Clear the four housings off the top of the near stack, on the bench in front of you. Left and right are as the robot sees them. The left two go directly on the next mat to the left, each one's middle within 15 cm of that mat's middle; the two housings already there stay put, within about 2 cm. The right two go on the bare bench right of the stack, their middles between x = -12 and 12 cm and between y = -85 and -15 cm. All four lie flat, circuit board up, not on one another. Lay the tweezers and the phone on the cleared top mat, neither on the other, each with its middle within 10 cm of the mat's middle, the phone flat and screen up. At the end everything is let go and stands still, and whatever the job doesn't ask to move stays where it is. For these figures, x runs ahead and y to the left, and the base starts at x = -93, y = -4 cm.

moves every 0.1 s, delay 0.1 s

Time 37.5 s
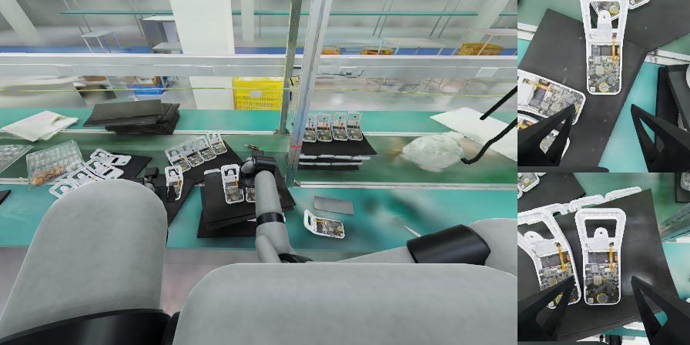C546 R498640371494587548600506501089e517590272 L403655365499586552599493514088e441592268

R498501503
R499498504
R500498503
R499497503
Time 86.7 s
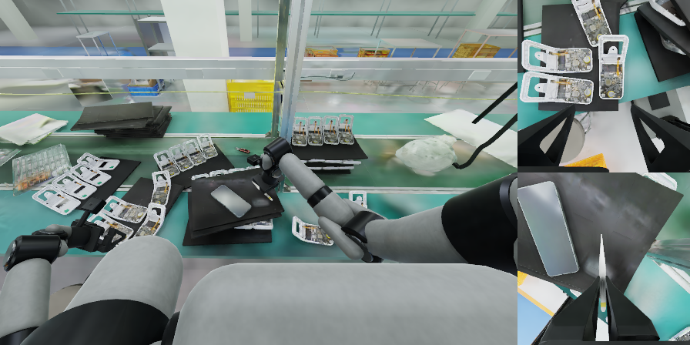C546 R502644362478596516577507563008e554589291 L379646320514585550597499474088e428594228

R466501523504499502492e475481519
R475512528504499502492
R488514518
R493512508 L500498500
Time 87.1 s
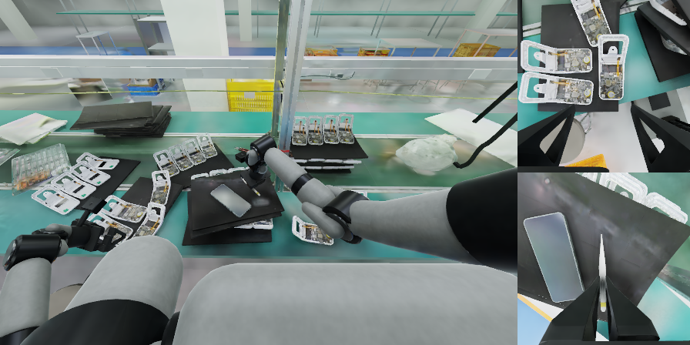C546 R494649372478596517577506564008e546581300 L380646322513585551597500475088e430594230

R491513507
R494513505
R497510504
R495504505
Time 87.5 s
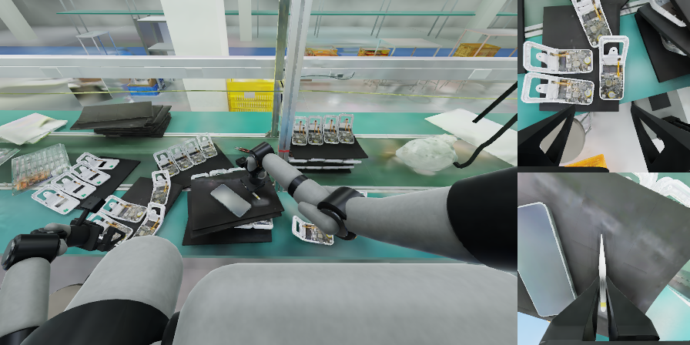C546 R493654373477596518576506564008e543579301 L380645322513585551597500475088e430593230

R495501503
R495498504502499500522
R495498504501499500522
R495497504502500501517
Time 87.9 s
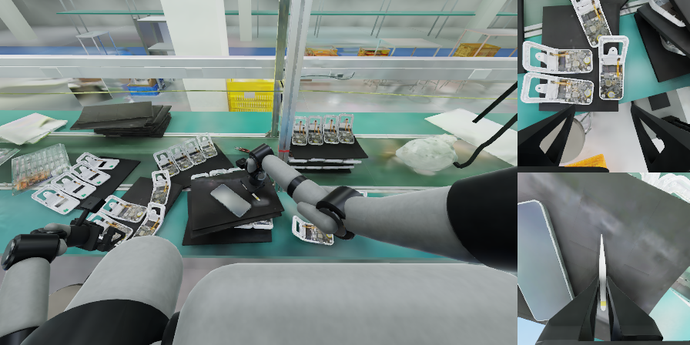C546 R492655372478596517576507564026e543579301 L380645322514585551597500475088e430593229

R496496505
R497497504
R500503501
R500502501
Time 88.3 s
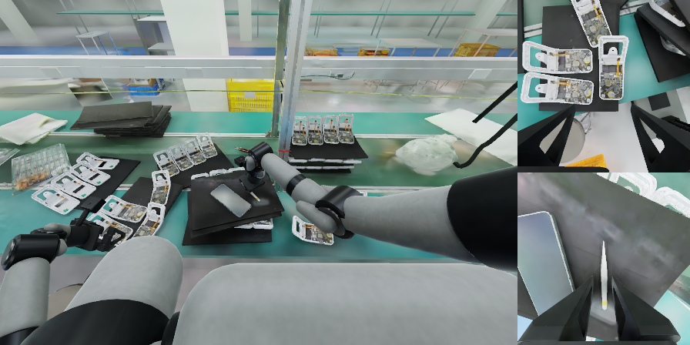C546 R491653374476595519576506565028e542579301 L380645322514585551597500475088e430593229

R500494501
R500487502
R501482500
R503482497
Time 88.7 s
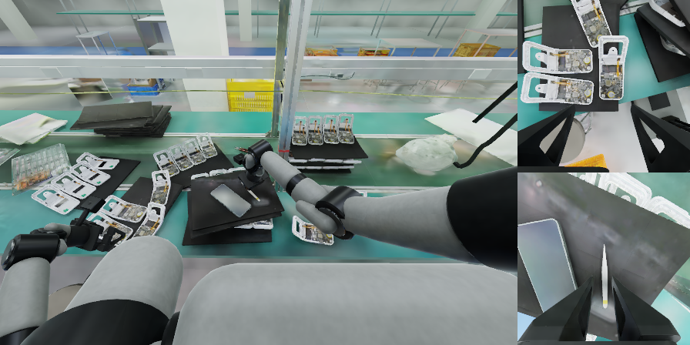C546 R490649374475595520576506564028e543579301 L380645322514585551597500475088e430593229

R503480499e506496503
R502481499e505494504
R503489500
R503498500
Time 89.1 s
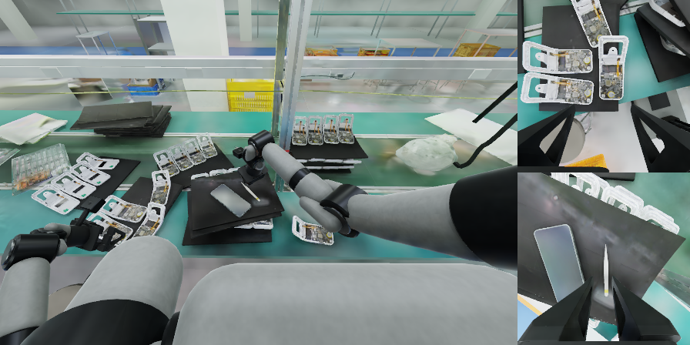C546 R490642375475595520576506564028e545578302 L380645322514585551597500475088e430593229

R503503498
R503503497
R502502498
R502502497
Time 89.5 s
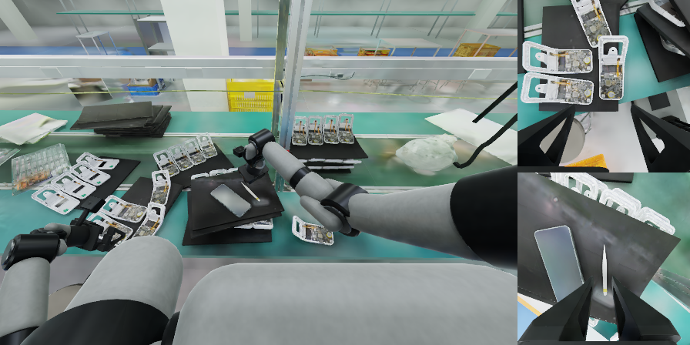C546 R491642375476595520576506564028e545578302 L380645322514585551597500475088e430593229

hold
hold
hold
hold
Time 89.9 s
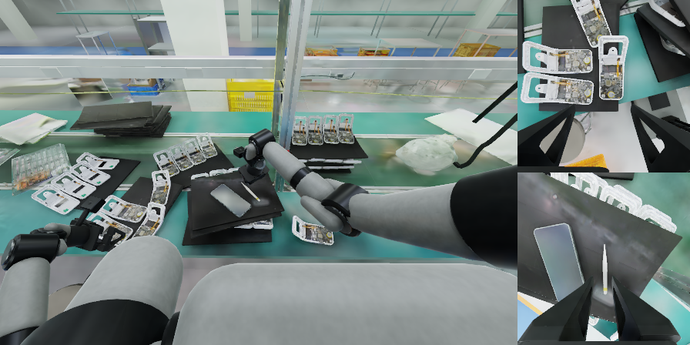C546 R491642374476595519576506564028e546579301 L380645322514585551597500475088e430593229

hold
R503497496501500500540
R506493491503500501540
R511488482507501503540
R518487473508501504528
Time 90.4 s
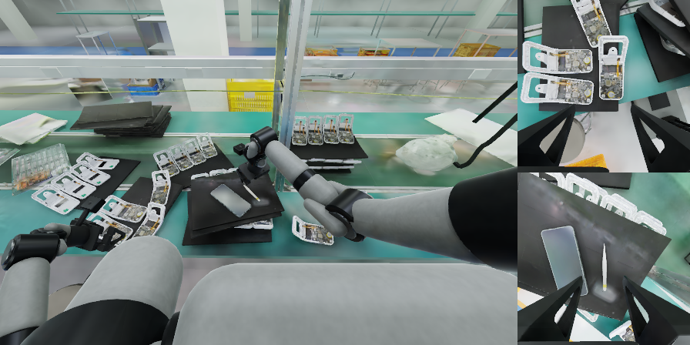C546 R492635372474593527576503565074e550584297 L380645322514585551597500475088e430593229

R521487470508502504516
R522488472508502504505
R514491478506501504500
R510497484503501502500
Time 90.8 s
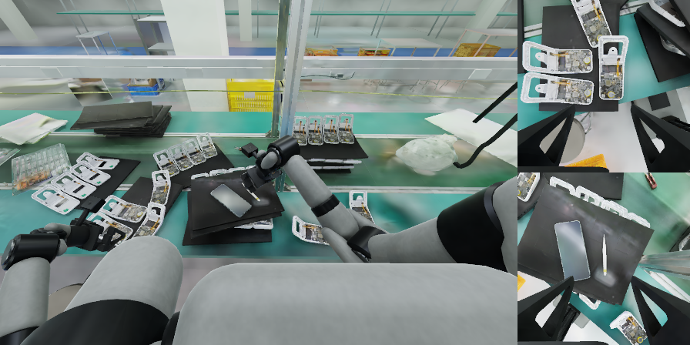C546 R499628363469588537577500564089e559595287 L380645322514585551597500475088e430593229

R505501492
R501502497
R500503499
R500503499
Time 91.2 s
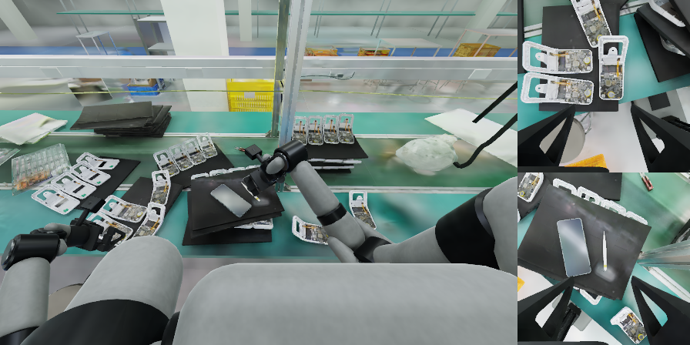C546 R501627360469586539578500563089e561598283 L380645322514585551597500475088e430593229

R500503499
hold
hold
hold
hold
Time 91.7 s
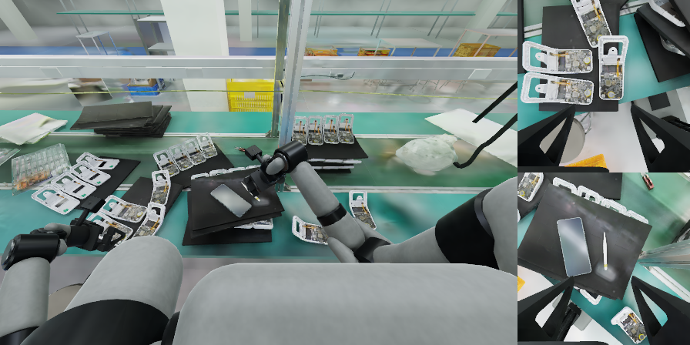C546 R501627360469586539578500563089e561598282 L380645322514585551597500475088e430593229

hold
hold
hold
hold
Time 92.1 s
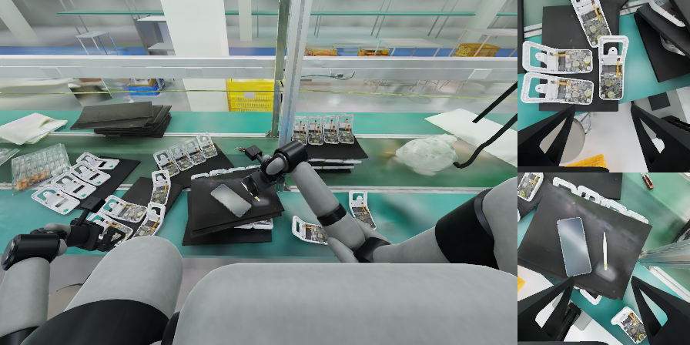C546 R501627360469587539578500563089e561598282 L380645322514585551597500475088e430593229

hold
hold
hold
hold
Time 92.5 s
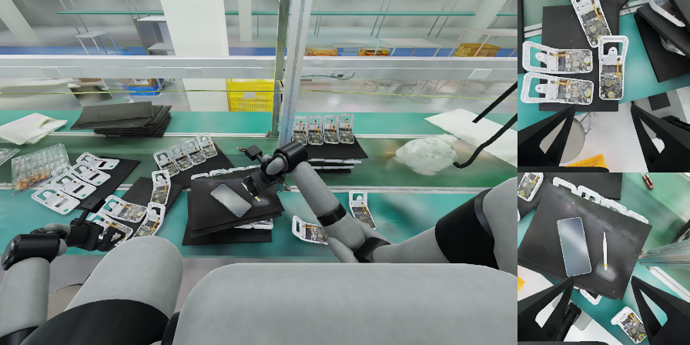C546 R501627360469587539578500563089e561598282 L380645322514585551597500475088e430593229

done
